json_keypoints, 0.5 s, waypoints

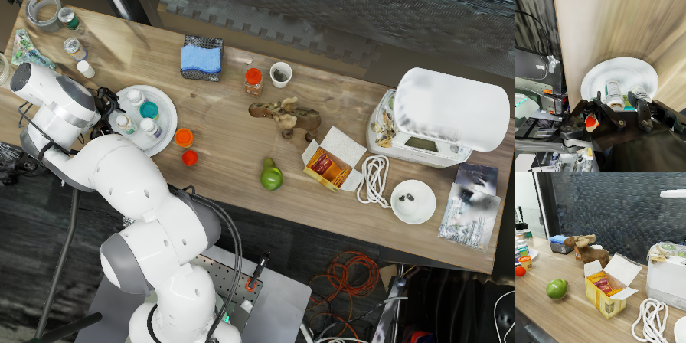R 390 423 60, 10 -32 -94, 94 34 -1, 60. Camera 253 -66 1317, 14 7 -99, 43 -90 0
{"arm": {"points": [377.4, 462.0, 173.1, 352.2, 410.0, 60.6, 427.6, 436.9, 59.7]}}

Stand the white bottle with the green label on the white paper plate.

{"arm": {"points": [366.5, 489.5, 254.3, 342.0, 436.9, 141.8, 417.6, 464.3, 141.2]}}
